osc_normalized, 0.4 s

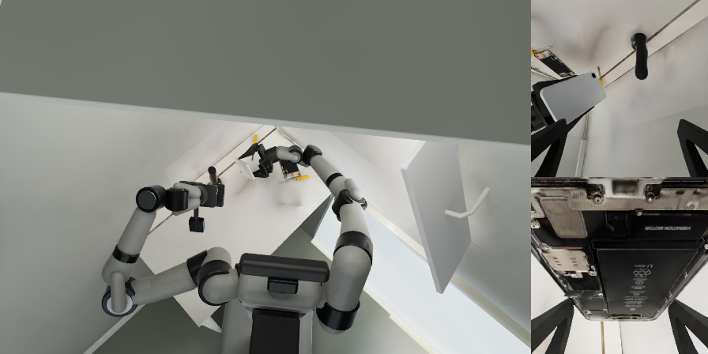R 451 151 193, -29 87 -40, 52 49 70, 75. L 274 247 319, 54 -4 -84, 1 100 -4, 89. Camera -149 34 1245, 47 3 -88, 10 -99 2

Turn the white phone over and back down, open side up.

[0.124, -0.107, -0.150, -0.340, -0.292, 0.025, 0.25, 0.000, 0.000, 0.000, 0.000, 0.000, 0.000, -0.98]
